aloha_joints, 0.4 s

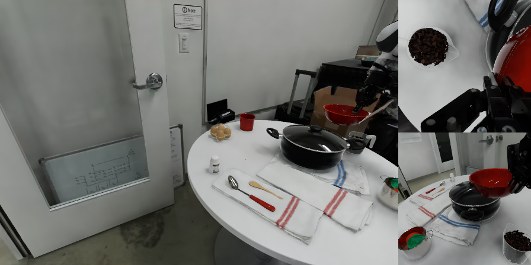R joints -43 39 9 -96 19 126 -30, 566 -313 206, 9 37 -92, 29 88 39, 4. Camera 329 714 500, 72 -53 -46, -59 -81 1
[-0.749, 0.675, 0.149, -1.678, 0.339, 2.193, -0.518, 0.05]

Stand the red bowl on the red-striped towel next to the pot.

[-0.742, 0.517, 0.201, -1.939, 0.349, 2.279, -0.625, 0.00]
